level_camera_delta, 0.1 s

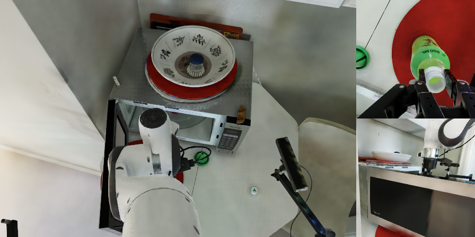R -66 840 298, -1 100 0, -95 -1 -30, 27. Camera 1039, 0 86 51, 100 0 0

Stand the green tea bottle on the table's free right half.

R534458489499505500473
